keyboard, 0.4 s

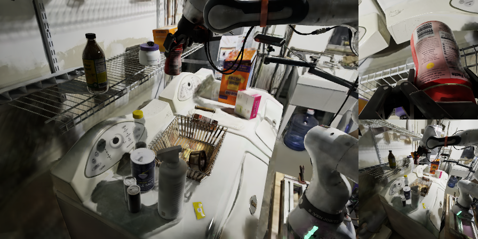R -12 226 865, -39 85 36, -71 -3 -70, 69. Camera 630, 3 53 85, 100 -6 0

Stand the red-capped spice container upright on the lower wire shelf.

> a48 r21 s14 x40
